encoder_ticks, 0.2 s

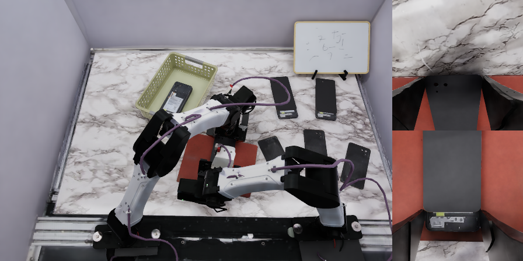R joints 78 115 71 -46 50 92, 174 14 24, 73 -18 -65, -24 -97 -1, 76. L joints -47 127 97 -42 -10 -31, 329 -25 22, 33 -9 -94, -25 -97 1, 75. Camera -155 76 940, 49 0 -87, -3 -100 -2
2932,3360,2854,1523,2617,3095,76,1511,3496,3147,1568,1936,1692,75

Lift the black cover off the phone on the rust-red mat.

2932,3360,2854,1523,2617,3095,62,1521,3510,3259,1471,1940,1701,61
